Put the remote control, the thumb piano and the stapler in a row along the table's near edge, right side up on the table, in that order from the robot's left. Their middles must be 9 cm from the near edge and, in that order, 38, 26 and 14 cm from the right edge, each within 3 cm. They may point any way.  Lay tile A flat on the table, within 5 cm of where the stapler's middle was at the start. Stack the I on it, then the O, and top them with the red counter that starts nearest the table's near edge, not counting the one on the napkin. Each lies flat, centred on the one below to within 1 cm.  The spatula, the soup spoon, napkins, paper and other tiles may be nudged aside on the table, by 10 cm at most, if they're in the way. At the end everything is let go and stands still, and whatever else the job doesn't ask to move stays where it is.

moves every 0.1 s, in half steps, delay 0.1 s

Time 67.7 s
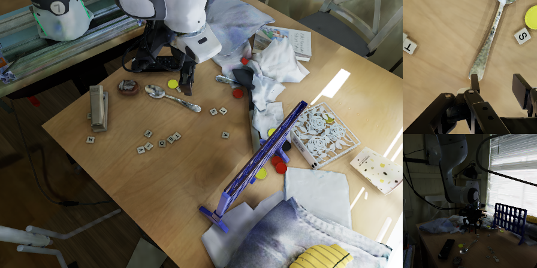C563 R496651362501600497512503599042e417505395

R570520450504508501500
R572522448505508503500
R580520438505508503500
R569520453505506503500
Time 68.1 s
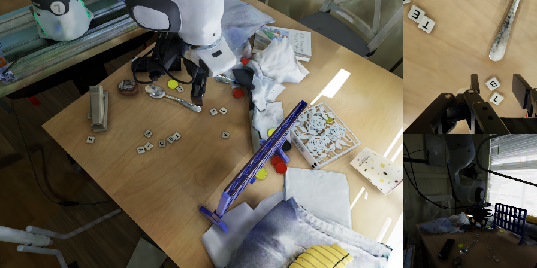C563 R503651353501600497516503599042e420509390

R570522450504508501500
R566524451506508501500
R564524452505508503500
R561524456505506503500
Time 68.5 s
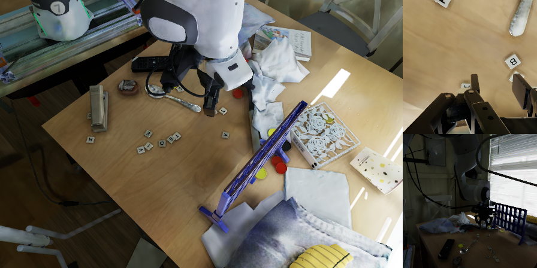C563 R511650345501600497520502598042e424514386

R555524467505506503500
R547532477505504503500
R538536485505504503500
R531538490505502503500
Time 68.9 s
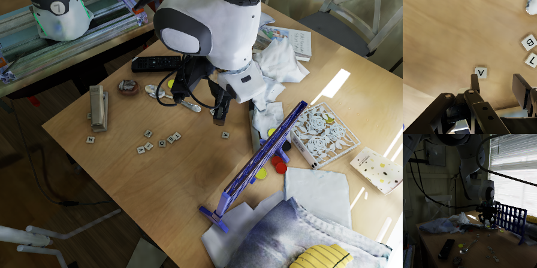C563 R516651340501600498522502598042e426519382

R527538493505502503500
R525536493
R525534493
R525534493
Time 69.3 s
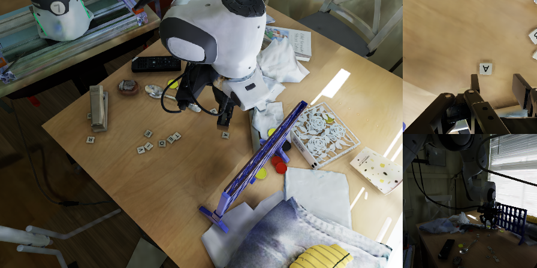C563 R518653338501600498522502597042e428521381

R522532498
R519528503
R515526505
R511522506
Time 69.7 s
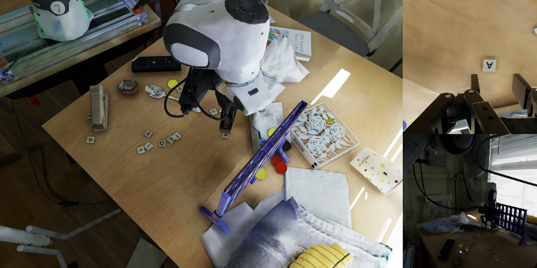C563 R519655337501600498523501597042e429524379

R509520506
R509518506
R509514504
R504508501
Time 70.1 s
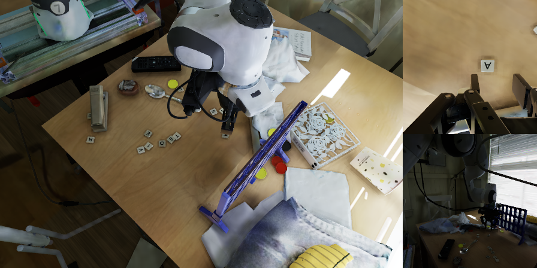C563 R520657338500600499522501597042e430525379

hold
hold
R498496498
R498496500
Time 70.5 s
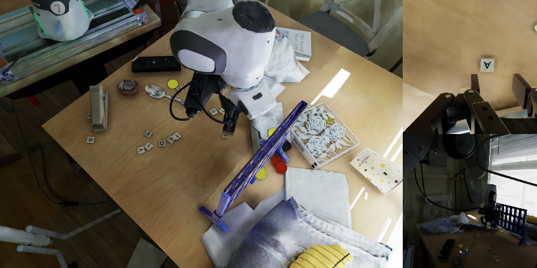C563 R521658337499600500523500597042e431526379

R496496503
R496498503
R496498503
R496498503
R496498503
R496498503
R496498503
R496498503
R496498503
R496498503
R498496502
R498496500
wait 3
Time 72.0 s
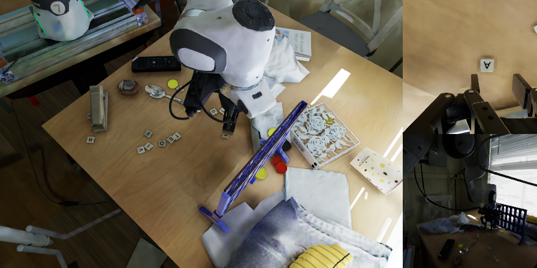C563 R521657337499600499522501597042e431526379

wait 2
R500508498500502500500
R500514498
R500518498
R501524496
R503528493502502498500
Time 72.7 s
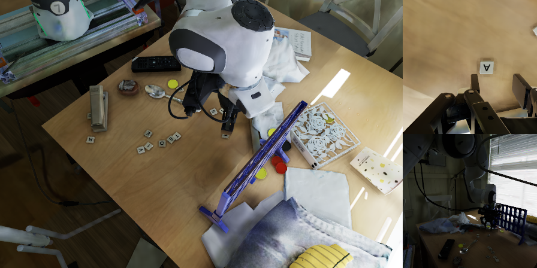C563 R519658338499600500523501597042e431526379

R505530493
R509532492
R511532494
R515534493
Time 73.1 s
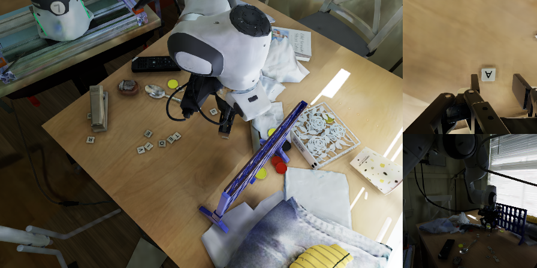C563 R518660338498600500524500597042e431527378

R517534493
R519536492
R519536490
R521536490
